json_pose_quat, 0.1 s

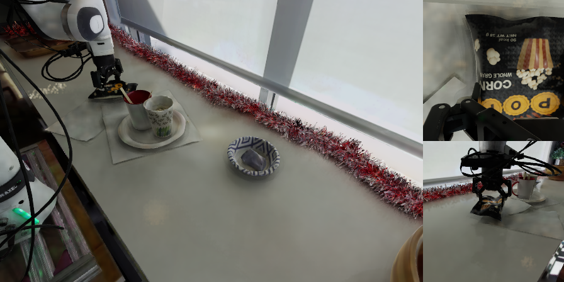R 390 311 36, -2 2 -100, 86 52 -1, 88. Camera 132 -534 494, 52 53 -68, 73 -68 3
{"arm": {"position": [0.390, 0.311, 0.036], "rotation": [0.013, -0.491, -0.871, -0.004], "gripper": 0.088}}

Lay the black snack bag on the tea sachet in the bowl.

{"arm": {"position": [0.389, 0.308, 0.034], "rotation": [0.000, -0.496, -0.868, -0.002], "gripper": 0.087}}
